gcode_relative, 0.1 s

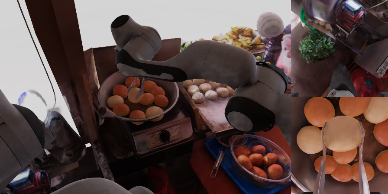R 606 121 337, 18 -30 -94, 86 51 0, 50. L 154 512 408, 0 -1 -100, 75 -66 0, 78. Camera -242 279 983, 72 -15 -67, -20 -98 0

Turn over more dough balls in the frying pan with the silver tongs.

T1 G91 G1 X-1.9 Y4.8 Z0.7 A-1.9 B-1.3 C3.2 S48.5
